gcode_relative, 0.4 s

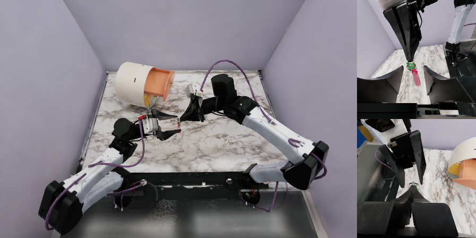R 206 22 299, -12 95 -27, 99 11 -2, 2. L 190 51 279, 17 -97 17, -95 -21 -24, 56. Camera -113 44 852, 49 -1 -87, -1 -100 0

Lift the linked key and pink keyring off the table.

T1 G91 G1 X0.0 Y0.0 Z0.0 A0.0 B0.0 C0.0 S0.0
T2 G91 G1 X-1.1 Y-1.2 Z-0.2 A0.7 B-7.8 C1.4 S56.1
